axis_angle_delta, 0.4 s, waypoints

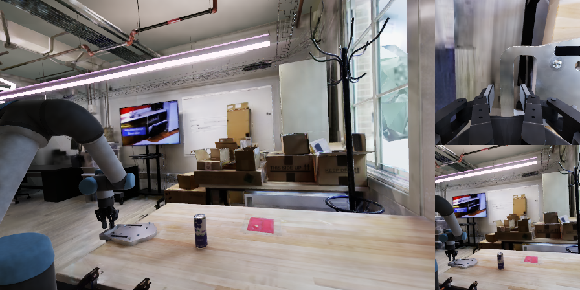R 522 367 43, 0 0 -100, 8 -100 0, 36. Camera -210 -500 473, 95 30 -4, 30 -95 -6

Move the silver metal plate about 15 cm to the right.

position: 0.1 0.0 -2.8; rotation: 0.16 -0.73 0.66 0.4; gripper: 3.6
